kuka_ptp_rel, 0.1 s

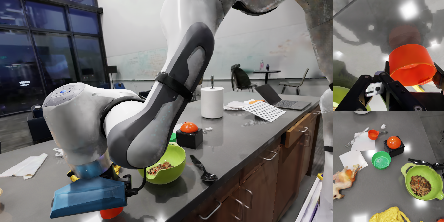R joints 25 18 21 -123 -38 137 109, 432 372 43, 25 -19 -95, 57 82 -1, 64. Camera 27 487 397, 74 -62 -25, -66 -75 -8

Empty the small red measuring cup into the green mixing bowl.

PTP_REL {A1 0.22, A2 0.41, A3 -0.21, A4 0.09, A5 -0.61, A6 0.18, A7 0.53}
GRIP(24.6)
